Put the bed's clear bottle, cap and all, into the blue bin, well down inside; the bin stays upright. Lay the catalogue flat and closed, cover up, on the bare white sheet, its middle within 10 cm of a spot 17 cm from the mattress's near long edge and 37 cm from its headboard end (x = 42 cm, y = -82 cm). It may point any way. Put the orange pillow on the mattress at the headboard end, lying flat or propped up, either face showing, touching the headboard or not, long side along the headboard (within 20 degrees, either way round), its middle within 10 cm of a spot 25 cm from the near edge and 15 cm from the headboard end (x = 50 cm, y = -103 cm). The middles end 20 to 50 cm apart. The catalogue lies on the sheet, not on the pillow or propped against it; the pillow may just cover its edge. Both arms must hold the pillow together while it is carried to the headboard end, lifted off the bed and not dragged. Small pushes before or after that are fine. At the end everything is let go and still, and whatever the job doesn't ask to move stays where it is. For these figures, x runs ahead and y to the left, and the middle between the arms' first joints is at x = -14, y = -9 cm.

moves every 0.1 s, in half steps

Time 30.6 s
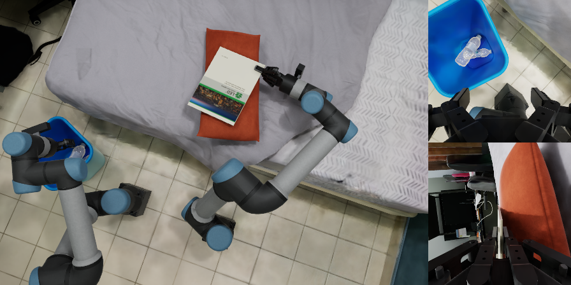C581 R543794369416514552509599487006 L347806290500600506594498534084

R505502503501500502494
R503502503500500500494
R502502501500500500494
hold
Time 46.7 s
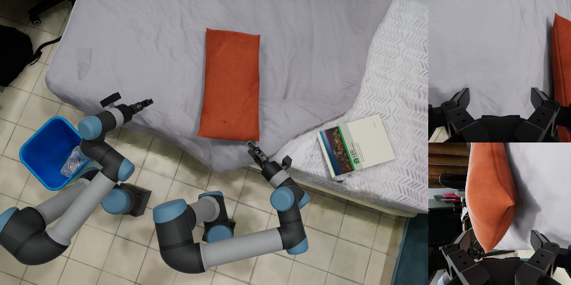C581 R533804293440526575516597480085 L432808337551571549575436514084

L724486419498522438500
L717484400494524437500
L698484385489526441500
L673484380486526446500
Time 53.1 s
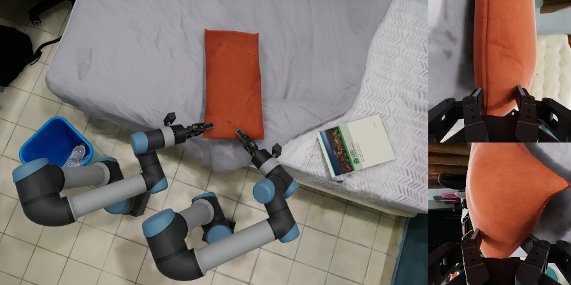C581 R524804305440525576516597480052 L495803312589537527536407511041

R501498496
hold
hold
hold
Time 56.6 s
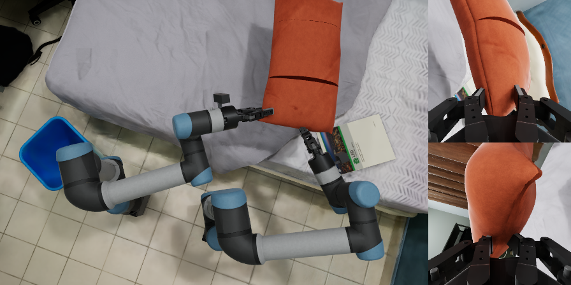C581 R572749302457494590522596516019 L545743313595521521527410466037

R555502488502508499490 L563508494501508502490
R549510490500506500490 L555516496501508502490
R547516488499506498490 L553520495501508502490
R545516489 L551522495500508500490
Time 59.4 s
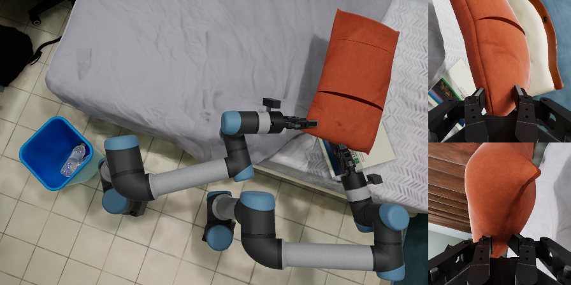C581 R609762290473494596524596512018 L584757306598521504521410462037

R540516482 L548522486501506502490
R540516480499506498490 L547522484501506502490
R540516480 L547522484500506500490
R539518478499506498490 L547522482500506500490
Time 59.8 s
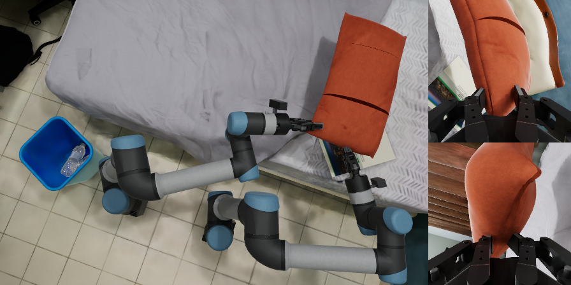C581 R614764287476494597525596512018 L589759304598521502520410461037

R539518478 L547524482500506500490
R539518478500506500490 L547524482501506502490
R539518478 L547522482501506502490
R539518478500506500490 L547522482501506502490
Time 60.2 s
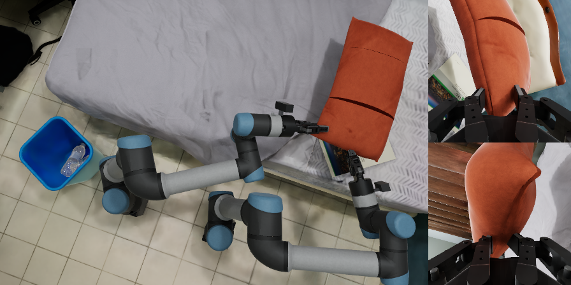C581 R619766285478494597525596511018 L595761302598521500519410461037

R538518480 L545522483501506502490
R537518478 L545522483501506502490
R537518478499504498490 L544522481500506500490
R537518477499506498490 L544522481500508500490
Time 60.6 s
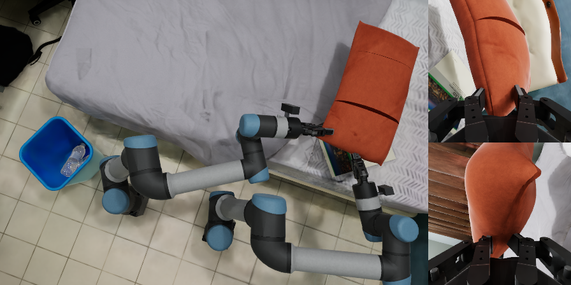C581 R624768282480494598525596510018 L600763300598521497518410461037

R537518477 L544522479500508500490
R536518475501506498490 L546522478500508500490
R536518475 L545522476501506502490
R538518474501506498490 L545522476501506502490
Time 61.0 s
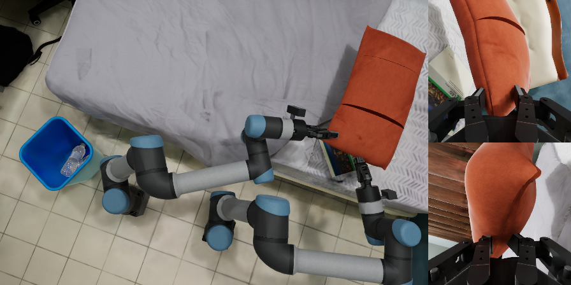C581 R628770279483494598525596510018 L605765297598521494517410460037

R537516477 L543522477
R534516475500504500490 L543522477500506500490
R534516475500504500490 L543522477500506500490
R534518473500504500490 L543522477500506500490
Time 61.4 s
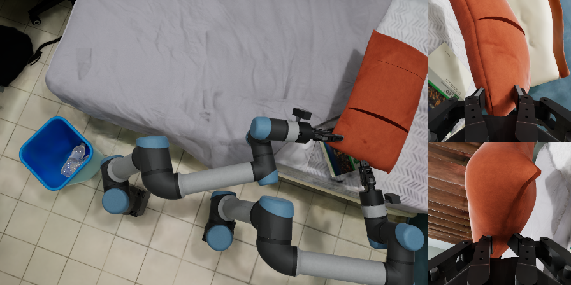C581 R633772276485494599526596510018 L609767295597521492516410460037

R536518473500506500490 L543524475501506502490
R536518473 L543524475502506501490
R536518473 L543524475502506501490
R536518473499504498490 L545524474502506501490
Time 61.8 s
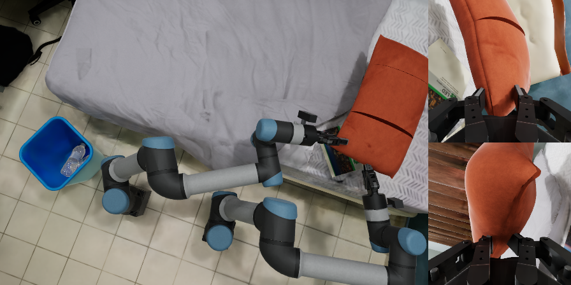C581 R637774272487494599525596509018 L614769292597521490515410459037

R534518473499504498490 L543524475500506500490
R533518471499506498490 L542524473500506500490
R533518471 L542524473500506500490
R533518469499506498490 L541524471501506502490
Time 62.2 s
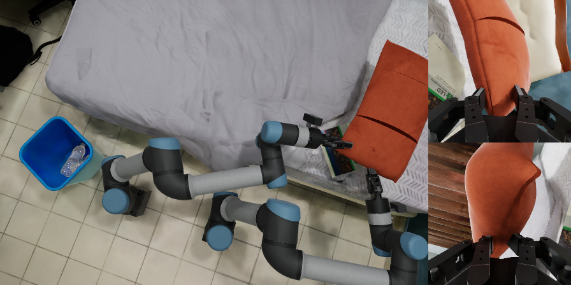C581 R641776269489494599526596508018 L619771289597521488514410459037

R533518469 L541524471501506502490
R533518469499506498490 L541522471501506502490
R533518469 L541524471501506502490
R533518469499504498490 L541524471500506500490
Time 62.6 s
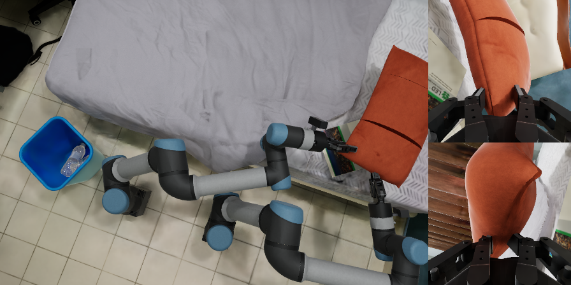C581 R645778265492495600526596507018 L623773286597521486514410459037

R531516472499504498490 L540522472500506500490
R531516470500504500490 L540522472500506500490
R531518470500504500490 L539522470501506502490
R530518468502504499490 L538524468501506502490
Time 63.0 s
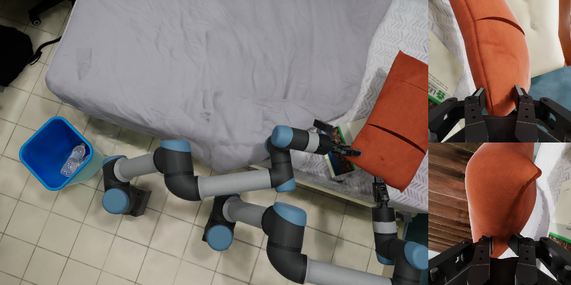C581 R649780261494495600526596507018 L628775283596521484513410458037

R530518468502504499490 L538524468501506502490
R530518468501504498490 L538524468500506500490
R530518468499504498490 L538524468500506500490
R530518468499504498490 L538524468500506500490
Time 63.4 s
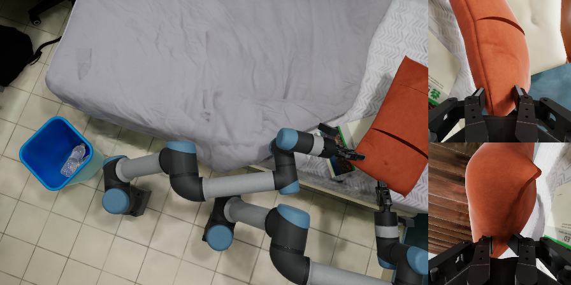C581 R653783257496494600526596507019 L632777279596521482512410458037

R530518468 L537524468500506500490
R526524474496504501490 L531530472499506502490
R520530477495502504490 L526538476495504506490
R515536481493502506490 L521544479494502508490
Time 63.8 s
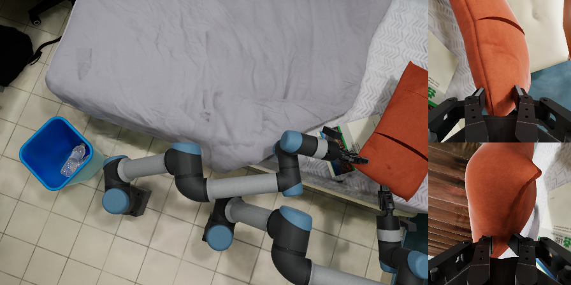C581 R656785254498495600526596505019 L636780276596521480511410459037

R514542483492500507490 L520548482490502509490
R512542484490500507490 L518550482490502509490
R511542486490500507490 L516550483488502510490
R511542486488500508490 L516550485488500510490
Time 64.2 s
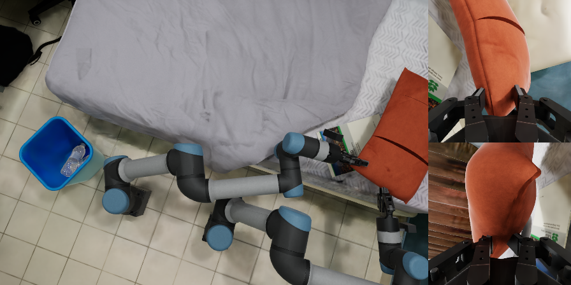C581 R658790252498499600522597501019 L638786274595524478514409462037

R511542486488500508490 L516550485488500510490
R507534489491500505490 L513542488492500509490
R505536490491500505490 L511542488492500509490
R504536493492500507490 L509544489492500507490
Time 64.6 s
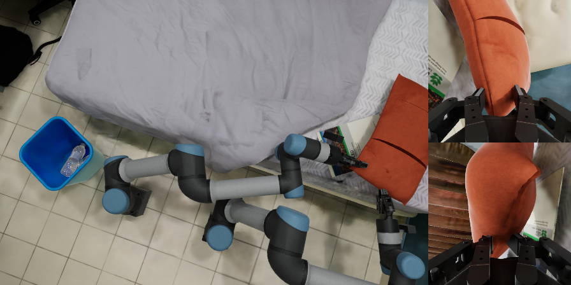C581 R660795250498503600519598497018 L639790273594526477518408466036

R502540493490500507490 L508548491490502509490
R502542493490500507490 L508552491490502509490
R502544493488500508490 L508554491490502509490
R503544495488500508490 L508554491490500509490
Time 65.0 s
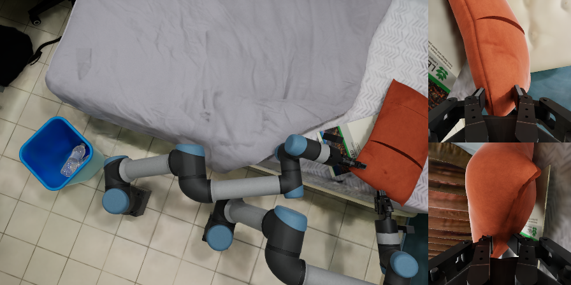C581 R660800249498507600516599493018 L640796272593529476521407470036

R503544495488500508490 L508554491490500509490
R503546495490500507490 L508556491488500510490
R503536495491500505490 L508546491490500507490
R501532496484500511490 L506544492483500513490
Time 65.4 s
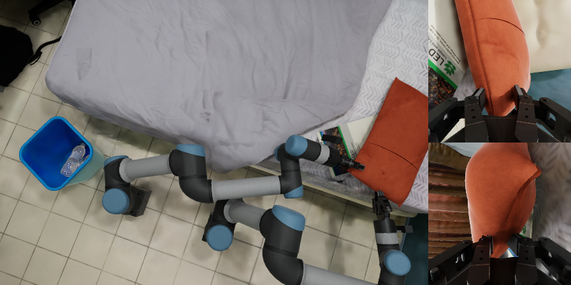C581 R661806248498512599512599489018 L641801271592531475524407474036

R501528496478500517490 L507542494477502519490
R499520498479498514540 L505532494480502516540
R498514499484498511540 L503524497485502513540
R497508503490498507540 L502518499490500509540
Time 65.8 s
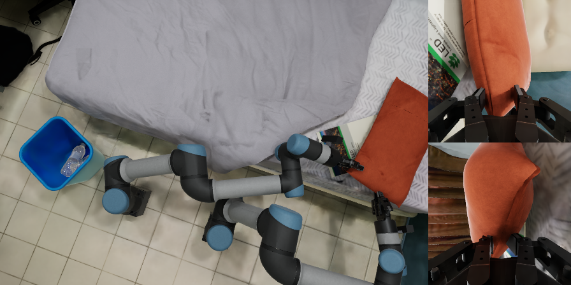C581 R661808247497519598506598481022 L641804270590534472529406481040

R495504504495498504540 L502516501495500506540
R495502506496500501540 L502514501497500503540
R495502506498500501540 L501506502499500502526
R495502506500500500530 L501502502500500500510
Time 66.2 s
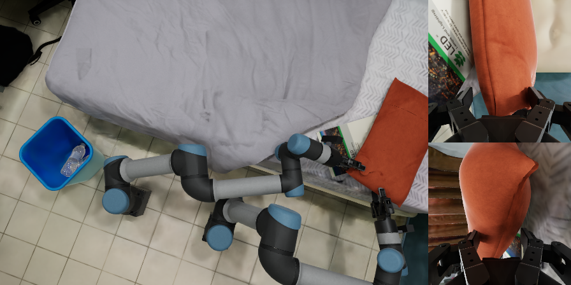C581 R661809247497521598505598479063 L642806270589536471532407483079

R497502505500500500527 L499498502500500500509
R499500502500500500517 L499496502
L499496502
L500496500
